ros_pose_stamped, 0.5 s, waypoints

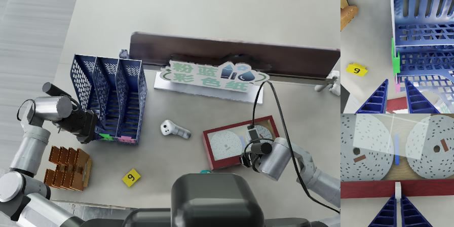R 290 -264 79, 26 6 -96, 21 -98 0, 8. L 385 310 133, -4 -34 -94, 99 -14 0, 28. Camera 71 49 1255, 33 0 -94, -2 -100 0
right_pose: {position: {x: 0.2903, y: -0.2638, z: 0.0785}, orientation: {x: -0.985, y: -0.106, z: -0.132, w: 0.014}}
right_gripper: {position: 0.0081}
left_pose: {position: {x: 0.3847, y: 0.3102, z: 0.1328}, orientation: {x: 0.743, y: 0.646, z: -0.129, w: 0.115}}
left_gripper: {position: 0.0285}

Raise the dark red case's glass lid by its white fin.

right_pose: {position: {x: 0.3058, y: -0.2604, z: 0.1314}, orientation: {x: -0.984, y: -0.106, z: -0.141, w: 0.012}}
right_gripper: {position: 0.0014}
left_pose: {position: {x: 0.3847, y: 0.3102, z: 0.1327}, orientation: {x: 0.743, y: 0.647, z: -0.129, w: 0.115}}
left_gripper: {position: 0.0288}
